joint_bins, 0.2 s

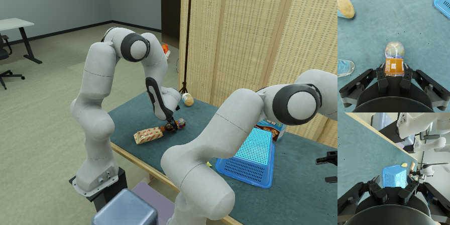R joints -15 43 -47 -84 42 62 56, 406 -567 225, -17 75 -64, -14 62 77, 85. L joints -11 21 -4 -136 -114 176 81, 486 181 29, 37 -19 -91, -45 -89 0, 55. Camera -369 -435 856, 65 50 -57, 61 -79 1

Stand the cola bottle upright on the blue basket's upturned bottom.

128 128 128 128 128 128 128 254 136 116 117 119 162 131 89 44
